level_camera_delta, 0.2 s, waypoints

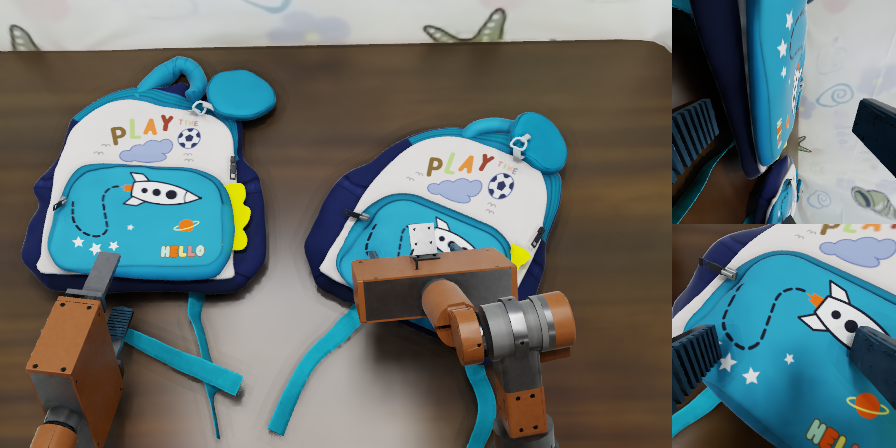R 92 870 304, -5 85 53, 100 0 10, 88. L -252 852 258, 11 38 92, 4 -93 38, 88. Camera 957, 0 93 37, 100 0 0

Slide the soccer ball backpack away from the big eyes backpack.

R501504500500500500500 L499499502500500501500
